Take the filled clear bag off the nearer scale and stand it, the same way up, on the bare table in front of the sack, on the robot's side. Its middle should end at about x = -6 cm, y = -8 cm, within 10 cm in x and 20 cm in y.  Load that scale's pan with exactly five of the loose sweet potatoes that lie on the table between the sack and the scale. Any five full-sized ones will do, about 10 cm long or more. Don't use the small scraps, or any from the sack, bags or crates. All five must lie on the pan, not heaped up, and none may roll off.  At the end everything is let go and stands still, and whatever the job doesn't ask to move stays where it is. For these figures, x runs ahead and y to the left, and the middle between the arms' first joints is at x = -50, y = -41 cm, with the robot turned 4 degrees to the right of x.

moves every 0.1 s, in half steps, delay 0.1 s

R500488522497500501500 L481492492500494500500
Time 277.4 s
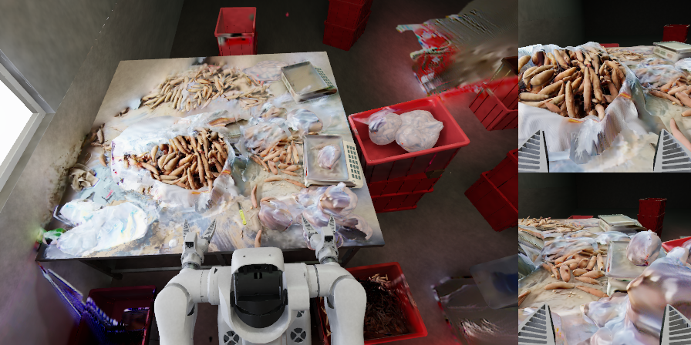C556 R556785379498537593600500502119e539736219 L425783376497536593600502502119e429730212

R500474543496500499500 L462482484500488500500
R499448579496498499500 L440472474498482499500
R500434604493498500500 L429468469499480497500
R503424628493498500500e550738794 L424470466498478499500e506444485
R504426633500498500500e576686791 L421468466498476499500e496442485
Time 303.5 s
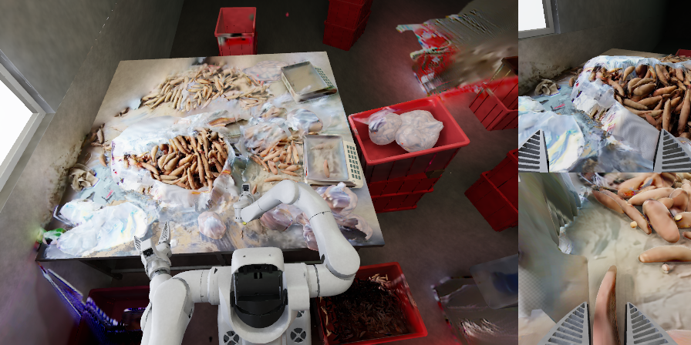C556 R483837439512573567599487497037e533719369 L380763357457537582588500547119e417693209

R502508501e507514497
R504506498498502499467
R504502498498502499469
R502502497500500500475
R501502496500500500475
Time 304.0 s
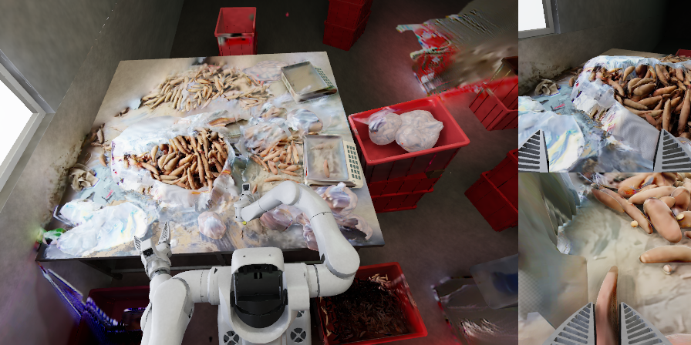C556 R483839440512573567599486497026e534721369 L380763357457537582588500547119e417693209

R502502497500500500475
hold
hold
R504476501
R507452504
R512410515
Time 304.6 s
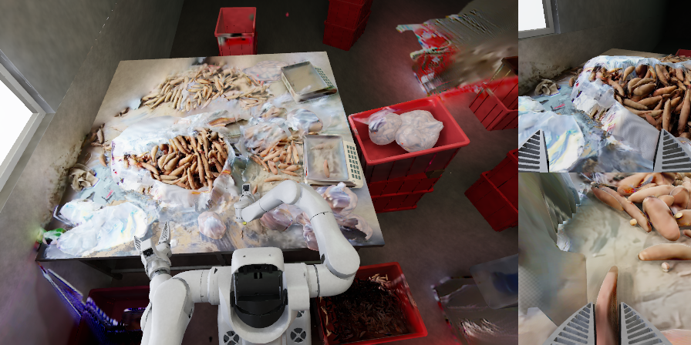C556 R483837439512574566599486497026e536718369 L380763357457537582588500547119e417693209

R518384520
R526368525
R531364528
R555376540
R577390547
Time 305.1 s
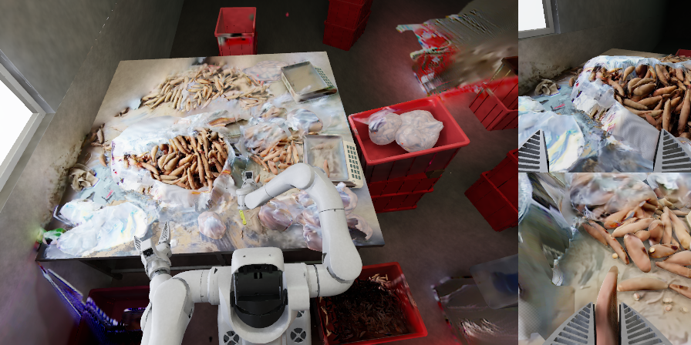C556 R489811442512574566599486497026e544697372 L380763357457537582588500547119e417693209

R599426557
R612456563
R616476564
R614482563502502501490
R616484561
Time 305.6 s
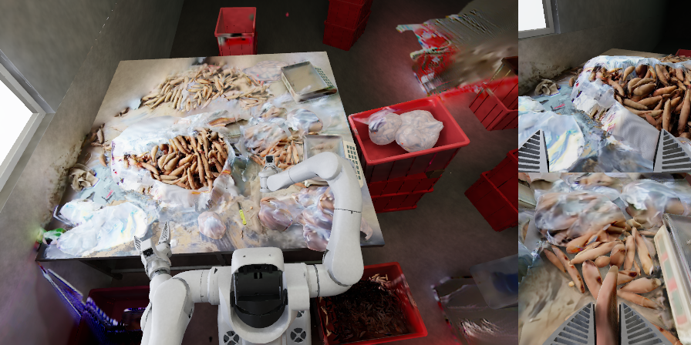C556 R515800455513574566599486497026e563683369 L380763357457537582588500547119e417693209

R615484566
R615484566
R618484565
R618484565e563516475
R618484565e560524475
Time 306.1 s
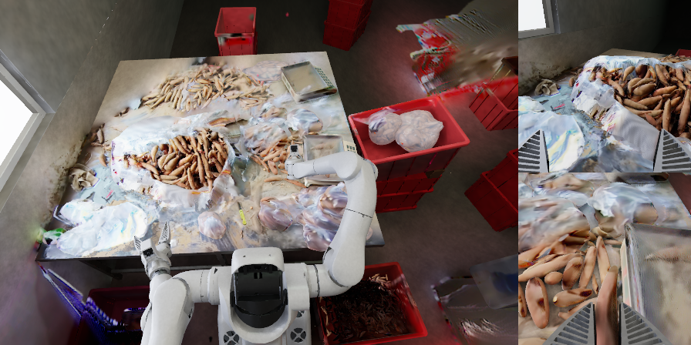C556 R544798469513574566599486497026e578682364 L380763357457537582588500547119e417693209

R622494558
R622496556502504501490
R621494557
R618494558e527542489
R608502551e521552495
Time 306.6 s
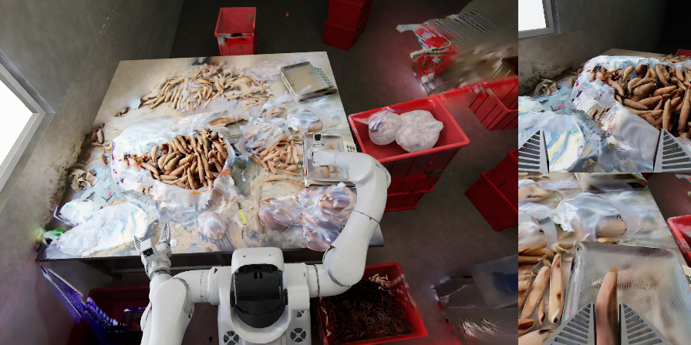C556 R573796485513573567599486495026e588687361 L380763357457537582588500547119e417693209

R601516539
R571542527
R549556524
R524560511
R510550507
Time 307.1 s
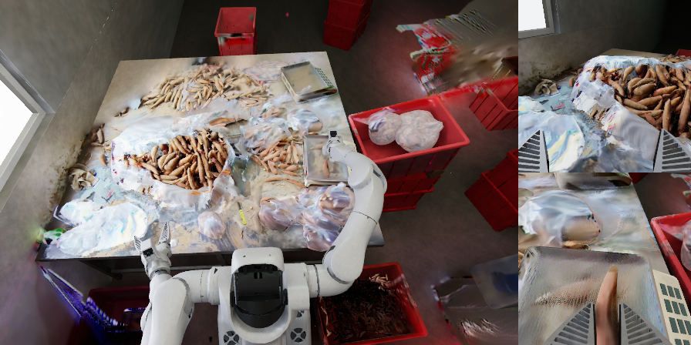C556 R592803493514573567599486494026e589699361 L380763357457537582588500547119e417693209

R499536504
R498524506
R498518506
R497518508
R496508507502498501517
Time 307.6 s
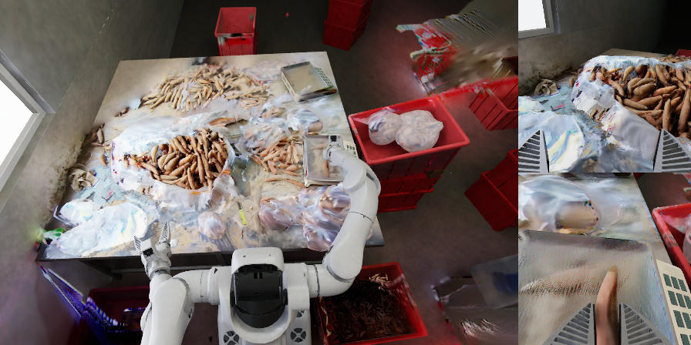C556 R594811493514573567599486494026e587706362 L380763357457537582588500547119e417693209

R492500504501500503517
R492496504499500502516
R495498504
R493498503e504508498
R494498501e505508496
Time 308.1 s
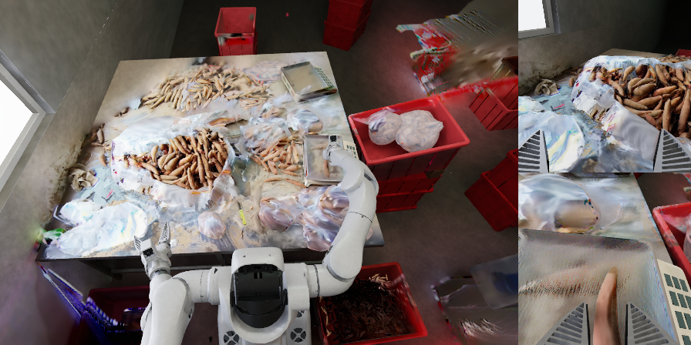C556 R593812494514573567599486495041e586708363 L380763357457537582588500547119e417693209

R508504496
hold
hold
hold
hold
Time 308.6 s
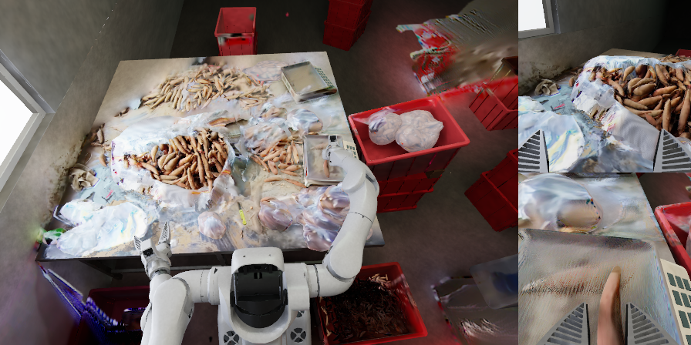C556 R593812494513574566599487495041e586709362 L380763357457537582588500547119e417693209

hold
hold
hold
hold
R497478493501498503500
R495458487499496504500
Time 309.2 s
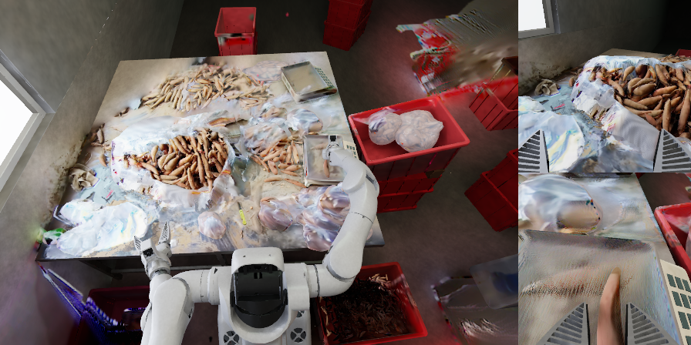C556 R593812493513574566599487495041e587708362 L380763357457537582588500547119e417693209

R483426479499492504500
R470410470500490507500
R429434469500488510500
R398466472500488510500
R379492471499486509500e511500491
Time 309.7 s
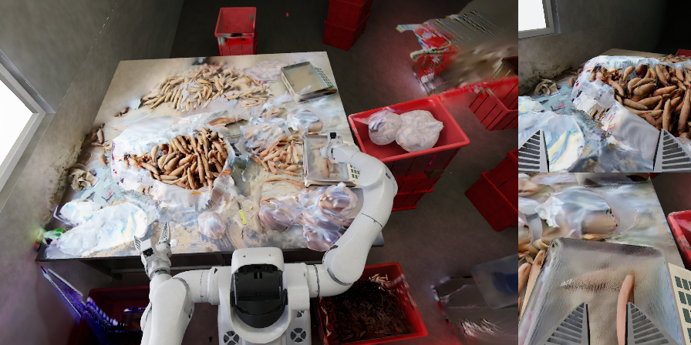C556 R583800486504576565600492503041e594695357 L380763357457537582588500547119e417693209

R375496474499486509500e508512496
R388518463496488509500
R383522462495486511500
R377512468498486511505
R373510467498486511505
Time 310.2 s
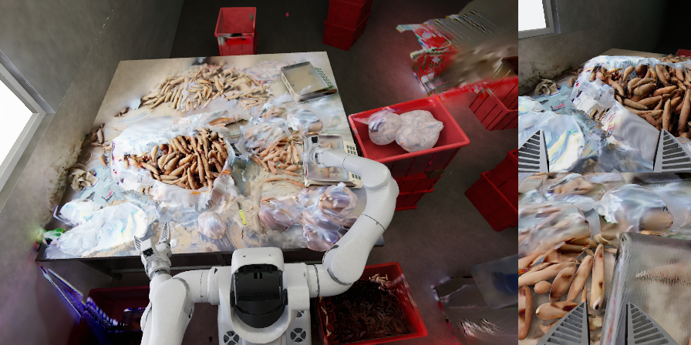C556 R553800479490576564599500515042e595696357 L380763357457537582588500547119e417693209

R373518467496486509500e487530513
R376526469496486509500e484540513
R403568461494488508500
R412588462494486508500
R431592473496488509500
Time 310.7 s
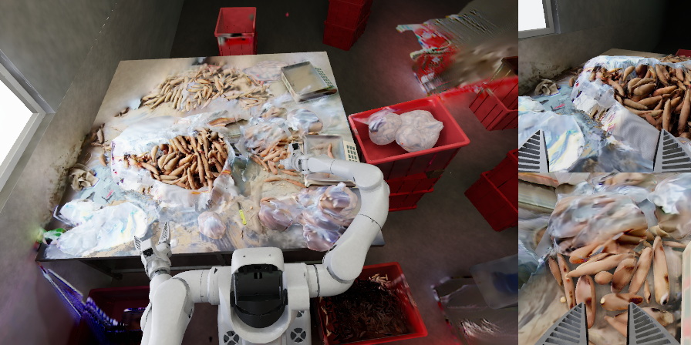C556 R525808472477576560596508526045e590703360 L380763357457537582588500547119e417693209

R455590484499490509500
R476570489498492506500e489556498
R487552491498494503500e493544496
R496532492
R497514493
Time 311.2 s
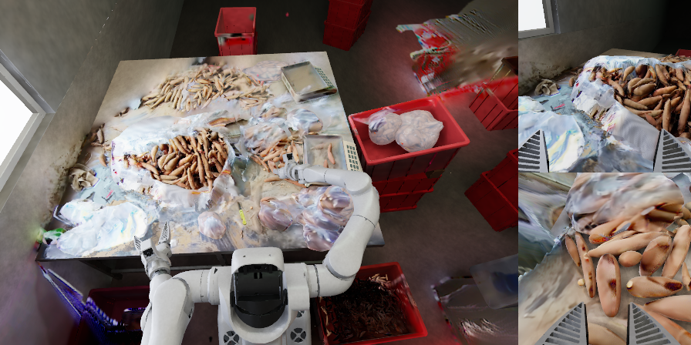C556 R518824469470576558594513532045e587714361 L380763357457537582588500547119e417693209

R492500497
R492498497
R492498497
R492498497
R494498498
R496498499
hold
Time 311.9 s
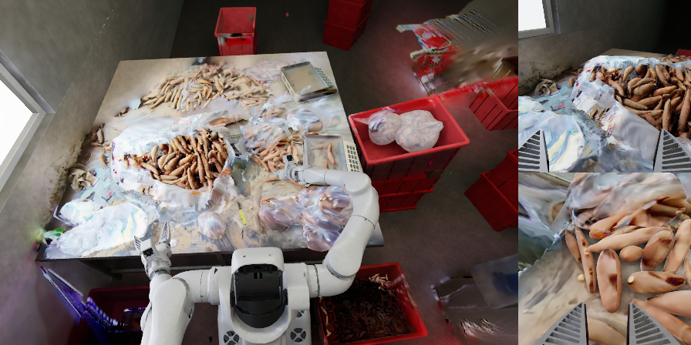C556 R517825469469576557594514532045e586715361 L380763357457537582588500547119e417693209

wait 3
R499506504504500493500
R499512509507500486500
R497520508509500480500
R497526505510500478500
R496526507510500478500
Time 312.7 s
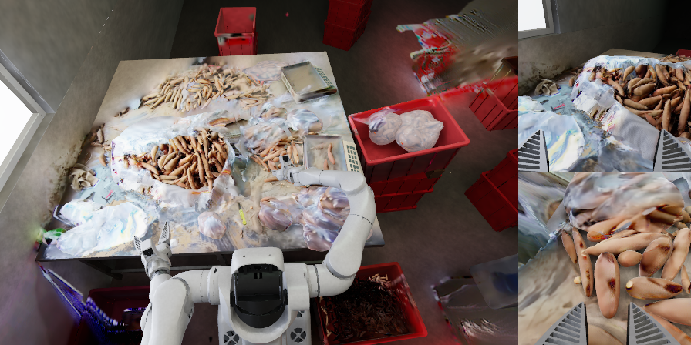C556 R516826471477576561594502533045e583716363 L380763357457537582588500547119e417693209

R496526507510500478500
R498532518508500481500
R495542525505500489500
R500540524502500494500e466544501
R499536516
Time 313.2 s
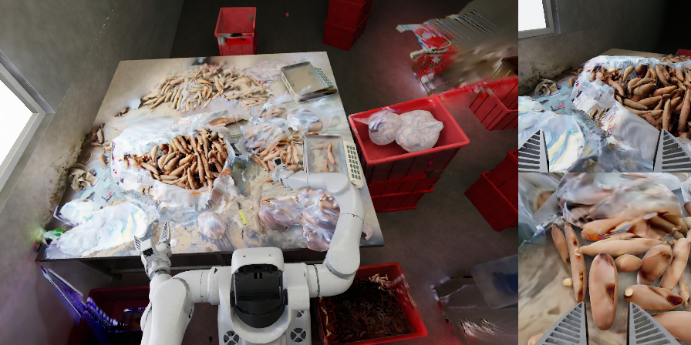C556 R515832476487573567593487533045e574721366 L380763357457537582588500547119e417693209

R503532509
R502526508
R499516504498500499495
R502510501498500499495
R501506498500500500460
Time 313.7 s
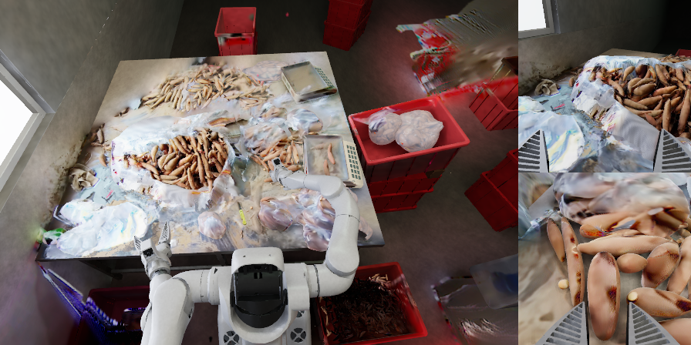C556 R514837479487574566593486533042e569727366 L380763357457537582588500547119e417693209

R504506498500500500461
R504506498500502500474
R504506498500502500474
R505506496498500499474
R505504496
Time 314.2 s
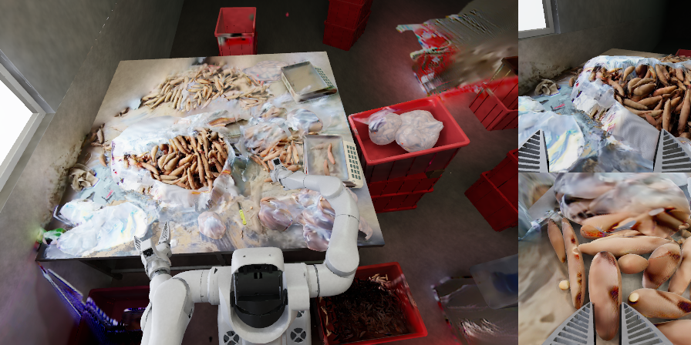C556 R514837479487573567593487533027e569726366 L380763357457537582588500547119e417693209

R505504496
R505504496
R505504496
R505504496
R507478500500504500490
R511450502500508500490
R518406510502512501490
R524378514503516499490
R536362517503520499490
R544360517503520499490e538448494
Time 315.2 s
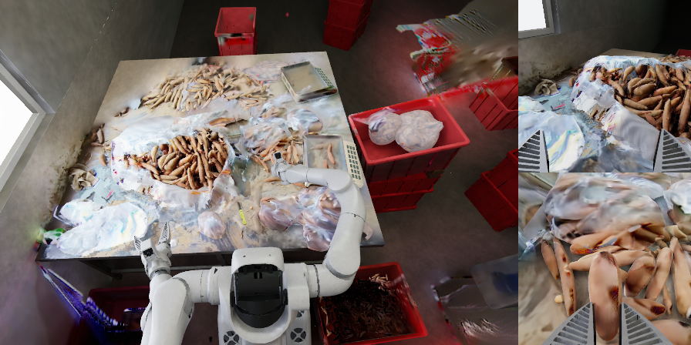C556 R517821479493574567596487525027e575717367 L380763357457537582588500547119e417693209

R575380522503520499490e546464485
R610412519501520498490
R632444522500520500490
R635458529502520501490
R641476528500522500490
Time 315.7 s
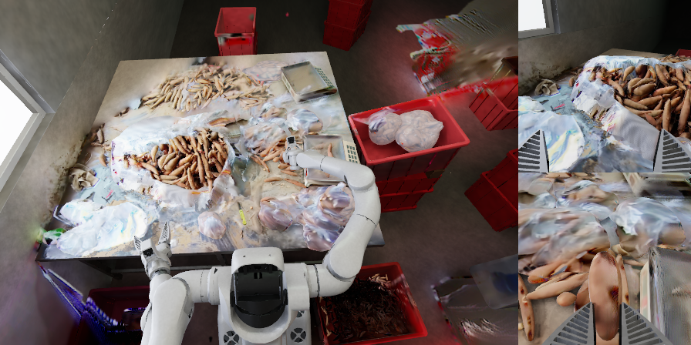C556 R539798483504573568599487509027e585708363 L380763357457537582588500547119e417693209

R642482526500522500490e531516480
R633488525500520500490e525524481
R632510515498520499490
R600536510498510499490
R571548512
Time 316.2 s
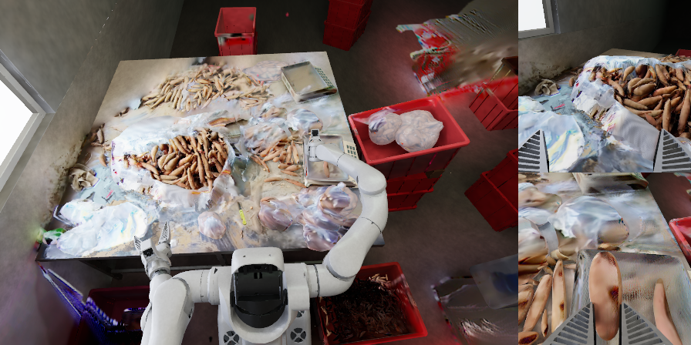C556 R569796489514573567599487493027e591711359 L380763357457537582588500547119e417693209

R544560503
R528554502
R512542501
R509530501
R506524502
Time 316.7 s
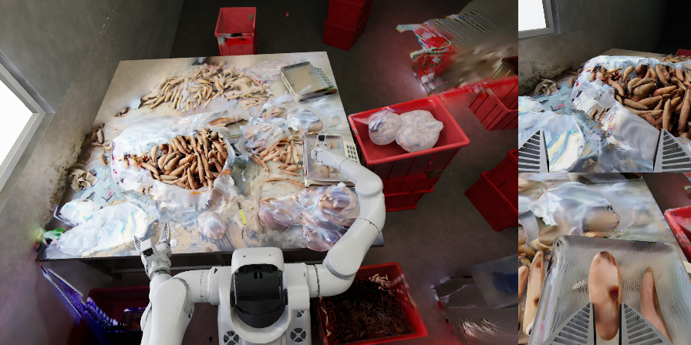C556 R578807490515574566599487492027e590716359 L380763357457537582588500547119e417693209

R504522501e494524498
R504514501500502500517e497518498
R508512496498502499517
R509506497499502497516
R505504496
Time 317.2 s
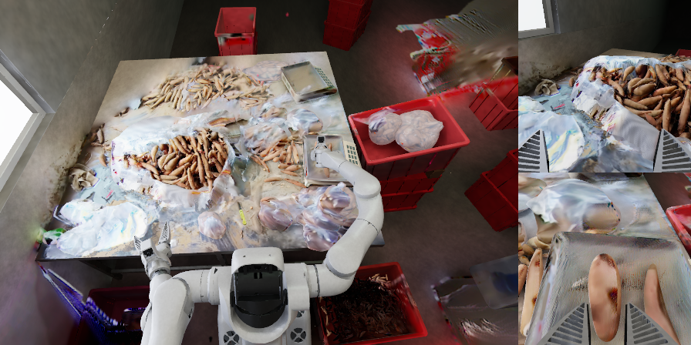C556 R578810491515573566599487492041e589719359 L380763357457537582588500547119e417693209

R504504498
R503502499
hold
R504500501
hold
hold
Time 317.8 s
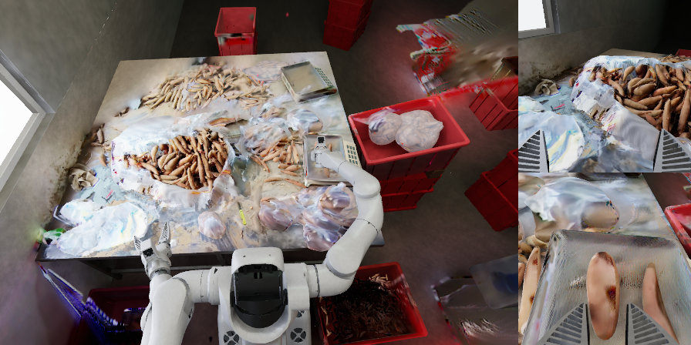C556 R578810490516573566599486492042e590719358 L380763357457537582588500547119e417693209

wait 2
R499484494499492497500
R497466491499484494500
R490436483497470493500
R484420477497462491500
R462432470498460489500
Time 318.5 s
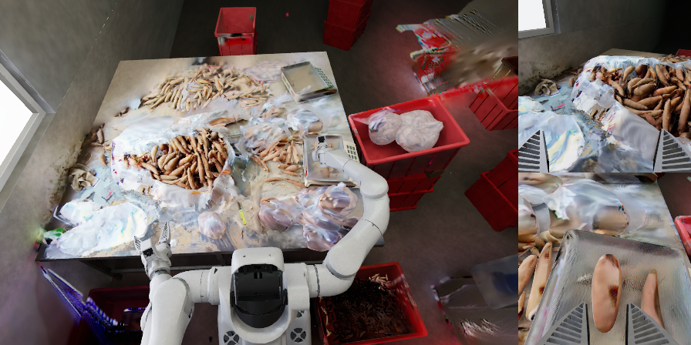C556 R577804487509574567598482507042e594714356 L380763357457537582588500547119e417693209

R437450465498458489500
R419478460495456489500
R415494462495456489500e508498491
R412504462495456489500e503506495
R417520456493458488500
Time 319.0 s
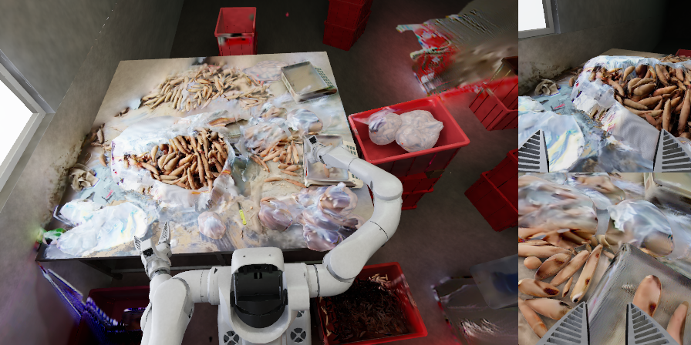C556 R560797479492576565586472543042e600707352 L380763357457537582588500547119e417693209

R415518455493458488500
R409508460496456488500
R409506463496454488500
R408508464496454488500
R411516467496456488500e480506518
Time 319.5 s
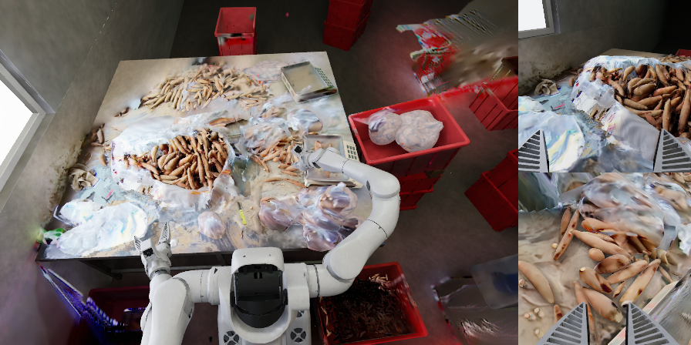C556 R539802469478580555560467573042e598706354 L380763357457537582588500547119e417693209

R414526466496456488500e478514519
R431560458493456488500
R441572465493456488500
R457572474495460489500
R467568480497464491500
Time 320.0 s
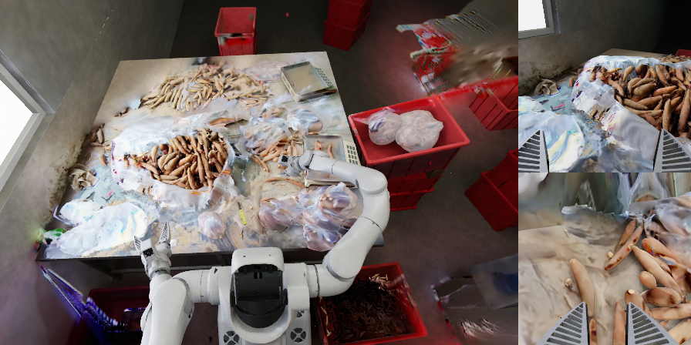C556 R522813461468585542525465590042e592709359 L380763357457537582588500547119e417693209

R481554485497474493500
R488540489496482495500
R494520494497490498500
R498508496
R501502496
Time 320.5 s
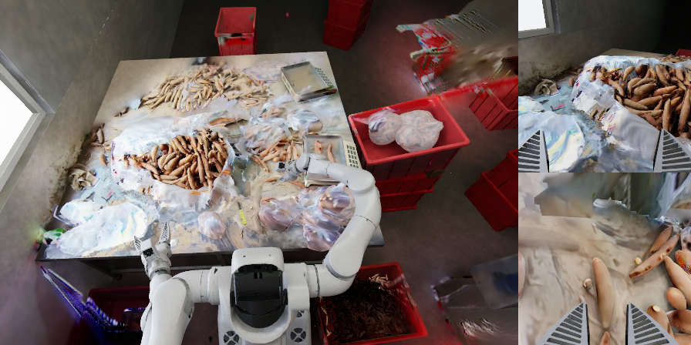C556 R518823459465587534508466594042e587713361 L380763357457537582588500547119e417693209

hold
hold
hold
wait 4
R494518513
R489538524500496500500
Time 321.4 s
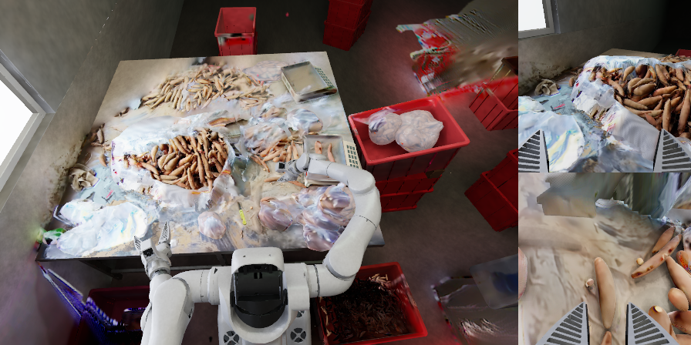C556 R518823459465587534507467594042e586714362 L380763357457537582588500547119e417693209

R478552526
R473560523
R473550515
R477536509
R483524508500498500495
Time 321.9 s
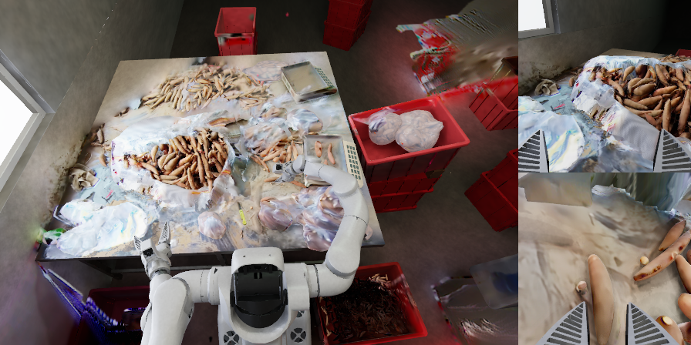C556 R515835465465588533505467594042e577724364 L380763357457537582588500547119e417693209

R486520507502498501495
R488510504502500501494
R492504502
R494500506502500501465
R495498504500500500466
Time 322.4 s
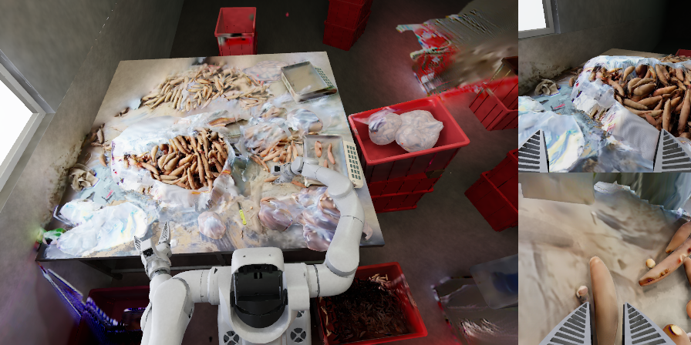C556 R513838465465588533505466594029e573727364 L380763357457537582588500547119e417693209

R496500502500500500477
R496498502500500500477
R498498503500500500477
hold
hold
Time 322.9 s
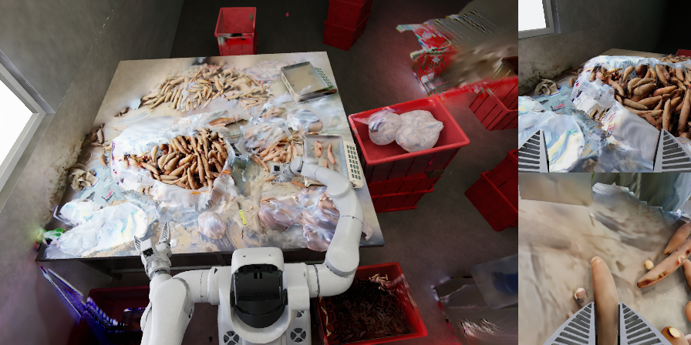C556 R513838466465587533504466594024e573727365 L380763357457537582588500547119e417693209

hold
hold
R504482501500508500490
R509464501500516500490
R514432507502528501490
R519410511502536501490
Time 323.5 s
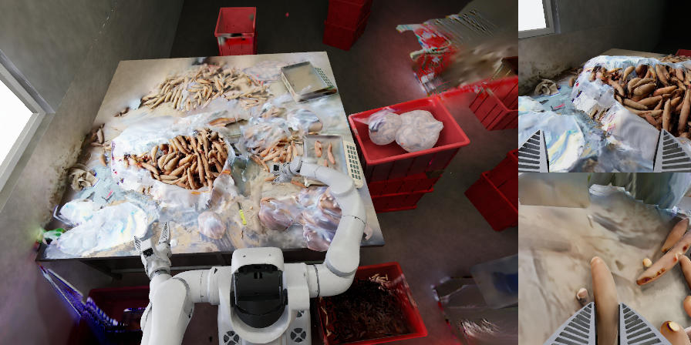C556 R513835465467588535512467594024e575724365 L380763357457537582588500547119e417693209

R523398508503540499490
R526394508501544498490
R535398505501544498490e514468500
R543402505501542498490e510480500
R568428495499544497490
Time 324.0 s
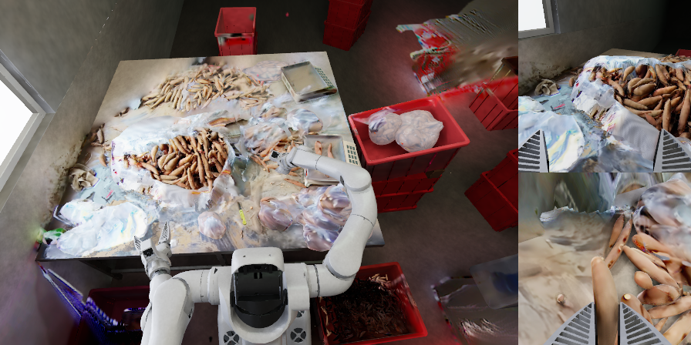C556 R518810467481587545545467583024e581712365 L380763357457537582588500547119e417693209

R580440492499544497490
R593454495499544497490
R600470498499544497490
R606488497498544499490
R608498494498544499490
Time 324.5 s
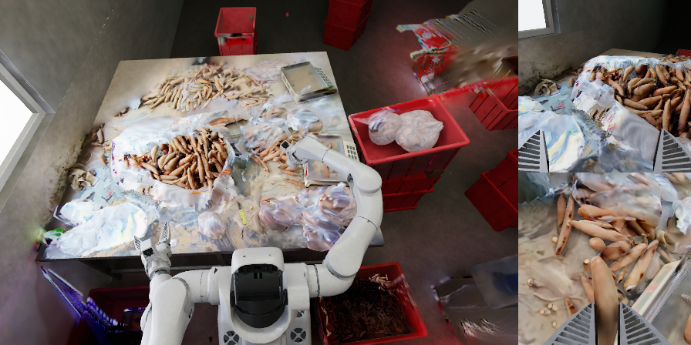C556 R538797465500587549573467560024e584710364 L380763357457537582588500547119e417693209

R611500493501544498490
R608500494501544498490
R607498495500544500490
R605496498500544500490
R605494498500544500490
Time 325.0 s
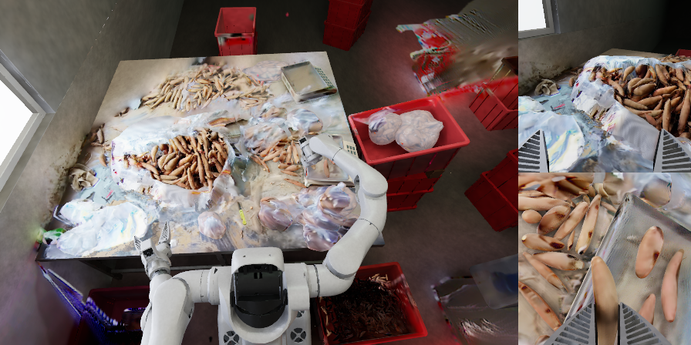C556 R564796463519588545590466529024e587713362 L380763357457537582588500547119e417693209

R603494497500546500490
R603494497500546500490
R602496496501544498490
R593504495501536498490e498488503
R583512496500528500490e498488503
